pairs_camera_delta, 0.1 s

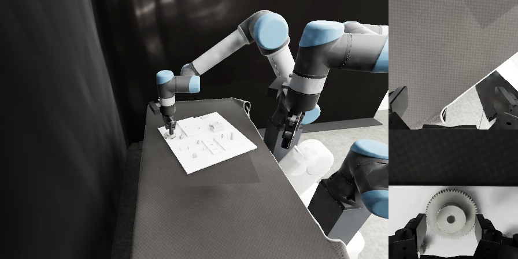R -128 -1 1124, 1 82 57, -45 -51 73, 50. L 277 24 631, 1 82 57, 54 -49 69, 85. Camera 696, -1 -82 -57

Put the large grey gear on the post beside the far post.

R: position x=+0 y=+9 z=+7 rotation rx=+0.0 ry=+0.1 rz=+0.0
